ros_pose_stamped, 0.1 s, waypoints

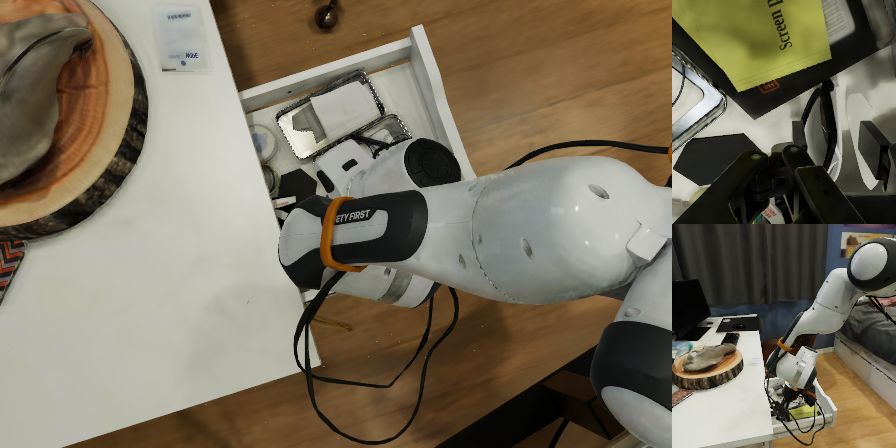R 513 269 -108, 5 40 -91, -79 58 21, 41. Camera 426 294 1004, 9 -5 -99, -51 -86 0
pose: {position: {x: 0.5131, y: 0.2686, z: -0.1084}, orientation: {x: -0.426, y: 0.881, z: 0.172, w: 0.113}}
gripper: {position: 0.0408}

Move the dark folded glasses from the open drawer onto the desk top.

pose: {position: {x: 0.5159, y: 0.2725, z: -0.1143}, orientation: {x: -0.429, y: 0.880, z: 0.170, w: 0.114}}
gripper: {position: 0.0419}
